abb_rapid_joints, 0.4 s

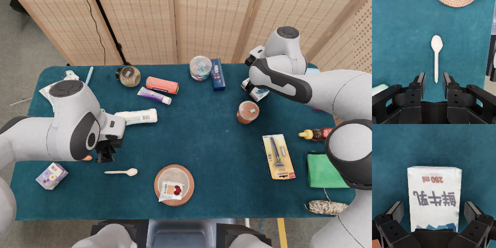R joints 146 -53 -143 -89 -38 128 -70, 695 -306 34, 0 0 -100, 66 -76 0, 85. L joints 4 -19 -2 -159 -1 126 43, 309 261 157, -24 0 -97, -97 -7 24, 25. Camera 173 -16 854, 36 3 -93, 7 -100 -1
T_ROB_R: MoveAbsJ [145.8,-52.9,-143.1,-88.8,-37.9,128.5,-70.1], vmax, fine, tool0;
T_ROB_R: g_MoveTo 85.0;
T_ROB_L: MoveAbsJ [4.3,-19.4,-2.3,-159.2,-0.6,126.0,43.4], vmax, fine, tool0;
T_ROB_L: g_MoveTo 25.1;

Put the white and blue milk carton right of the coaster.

T_ROB_R: MoveAbsJ [146.2,-53.9,-143.7,-88.5,-38.4,129.3,-69.9], vmax, fine, tool0;
T_ROB_R: g_MoveTo 80.9;
T_ROB_L: g_MoveTo 25.0;
